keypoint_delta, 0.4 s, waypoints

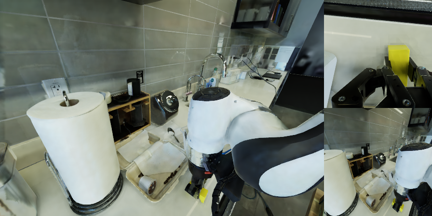R 131 429 251, 9 100 3, -64 8 -76, 30. Camera 453, 1 46 89, 100 -3 0

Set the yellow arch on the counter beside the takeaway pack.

R501505501479503478517498523
